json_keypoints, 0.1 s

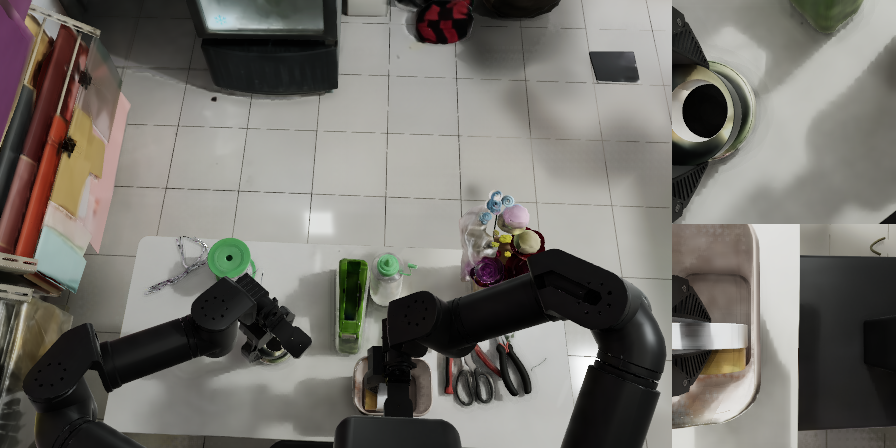R 234 -25 85, -13 0 -99, 0 100 0, 24. L 332 225 47, -1 0 -100, -76 65 1, 81. Camera 70 51 1262, 41 3 -91, 3 -100 -2
{"right": {"points": [249.5, -24.7, 203.9, 234.3, -46.6, 84.9, 234.1, -2.7, 84.9]}, "left": {"points": [333.3, 224.1, 166.9, 293.9, 257.1, 47.3, 370.7, 191.9, 46.5]}}

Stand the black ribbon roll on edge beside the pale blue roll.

{"right": {"points": [249.9, -20.3, 203.1, 234.7, -36.5, 84.0, 234.5, -4.0, 84.1]}, "left": {"points": [329.1, 221.7, 211.9, 295.1, 225.8, 89.3, 360.3, 172.5, 98.7]}}
